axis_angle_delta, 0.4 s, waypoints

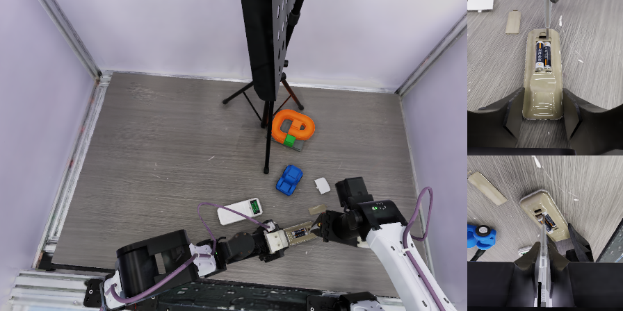R 202 -219 92, 1 6 -100, -99 15 0, 10. L 182 -137 18, 33 -90 -28, -94 -34 0, 49. Camera 61 6 892, 40 2 -92, 7 -100 1

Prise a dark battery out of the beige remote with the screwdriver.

right position: 0.0 -0.2 -0.7; rotation: -0.91 -0.02 0.41 0.3; gripper: 0.0
left position: 0.0 0.1 -0.4; rotation: 0.71 0.57 0.42 1.2; gripper: 0.8
